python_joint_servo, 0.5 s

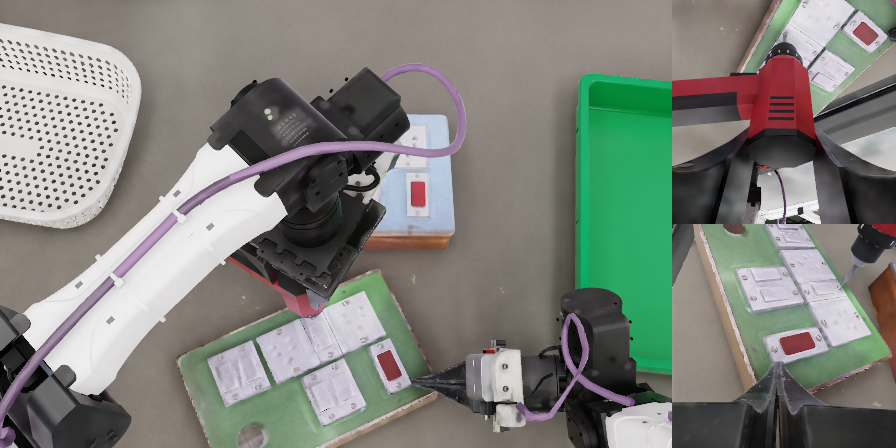R joints 12 81 14 25 -72 -59, 198 -108 62, 3 98 -20, 96 3 28, 0. L joints -45 122 131 -94 1 -14, 264 24 197, 5 -8 -100, -52 -85 4, 44. Camera -4 0 962, 39 -1 -92, 1 -100 2
right.servo_j([0.206, 1.417, 0.247, 0.433, -1.251, -1.026])
right.gripper.move(0.000)
left.servo_j([-0.791, 2.128, 2.293, -1.632, 0.013, -0.249])
left.gripper.move(0.044)

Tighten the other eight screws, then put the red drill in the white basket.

right.servo_j([0.195, 1.425, 0.227, 0.372, -1.190, -1.026])
left.servo_j([-0.878, 2.101, 2.242, -1.622, -0.001, 0.765])
left.gripper.move(0.000)
